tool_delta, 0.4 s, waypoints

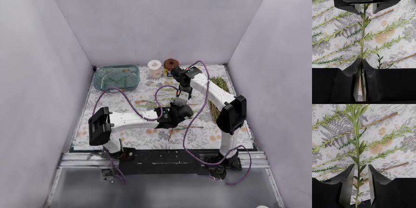R 154 709 468, 18 93 33, 93 -5 -35, 25. L 105 696 370, 30 56 77, 93 2 -37, 5. Camera 850, -2 86 52, 100 3 0

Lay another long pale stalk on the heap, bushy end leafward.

R502497496504502501501 L499500501500499501495
